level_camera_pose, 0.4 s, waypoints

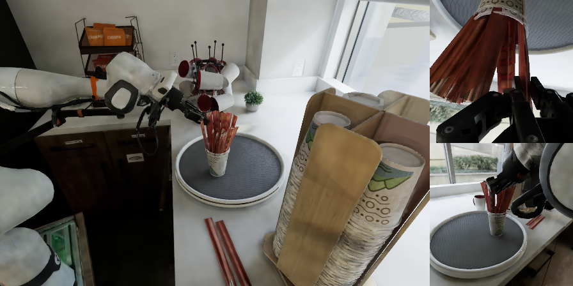R -33 394 707, 78 62 5, -16 12 98, 13. Camera 633, 0 57 82, 100 0 0
R492598427578562505484512598013

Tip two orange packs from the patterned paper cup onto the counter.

R492597428578562506484512598000
